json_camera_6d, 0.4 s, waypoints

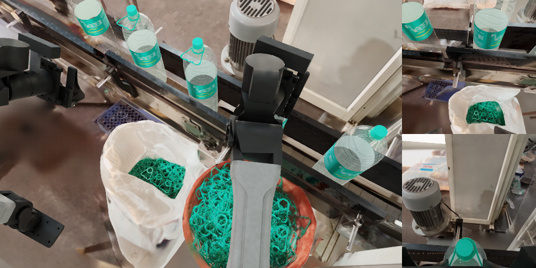R 166 -95 610, 49 -54 68, 86 44 -27, 48. L -356 -114 751, 32 -31 89, 90 40 -18, 73. Camera 847, 0 -45 -89
{"right": {"position": [0.166, -0.095, 0.610], "rotation": [0.156, -0.717, -0.679, 0.855, 0.442, -0.271], "gripper": 0.048}, "left": {"position": [-0.356, -0.114, 0.751], "rotation": [0.305, -0.861, -0.407, 0.896, 0.405, -0.184], "gripper": 0.073}}

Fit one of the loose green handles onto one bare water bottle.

{"right": {"position": [0.166, -0.092, 0.619], "rotation": [0.154, -0.722, -0.674, 0.859, 0.435, -0.270], "gripper": 0.041}, "left": {"position": [-0.356, -0.114, 0.751], "rotation": [0.306, -0.861, -0.406, 0.896, 0.405, -0.184], "gripper": 0.073}}
